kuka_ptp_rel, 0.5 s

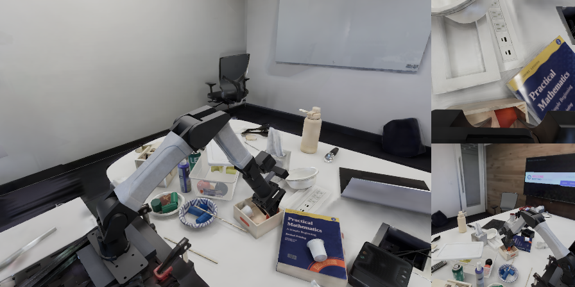R joints -10 147 90 -3 16 1, 489 -137 35, 42 -36 -83, -32 -92 23, 45. Camera -105 -469 663, 63 63 -44, 69 -72 -4

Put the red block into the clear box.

PTP_REL {A1 0.01, A2 -0.11, A3 -0.79, A4 1.27, A5 0.13, A6 -0.23}
GRIP(45.3)
